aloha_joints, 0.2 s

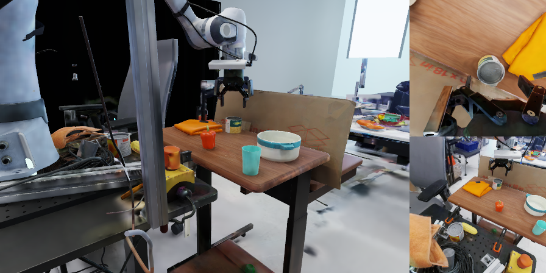R joints 15 40 -11 -94 8 134 -28, 685 67 94, 1 -2 -100, -49 87 -2, 87. Camera 17 -674 268, 56 78 -28, 81 -58 0
[0.264, 0.701, -0.190, -1.644, 0.137, 2.344, -0.489, 0.99]

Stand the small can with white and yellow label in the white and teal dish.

[0.252, 0.758, -0.177, -1.596, 0.151, 2.347, -0.496, 0.98]
